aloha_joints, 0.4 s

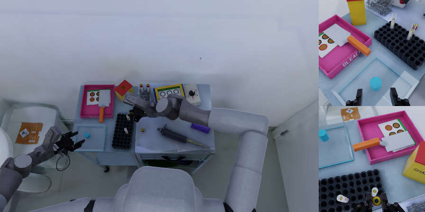R joints 93 20 -108 -92 87 27 5, 432 144 123, 18 69 -70, 97 -26 0, 15. L joints -38 115 83 -112 -68 -19 -34, 314 384 101, 58 -57 -57, -70 -71 0, 47. Camera 30 -1 1134, 40 1 -92, 2 -100 0
[-0.663, 2.013, 1.447, -1.949, -1.180, -0.337, -0.586, 0.67, 1.629, 0.347, -1.893, -1.599, 1.518, 0.473, 0.079, 0.21]

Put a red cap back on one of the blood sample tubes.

[-0.663, 2.013, 1.447, -1.949, -1.180, -0.337, -0.586, 0.68, 1.621, 0.342, -1.898, -1.594, 1.514, 0.466, 0.077, 0.00]
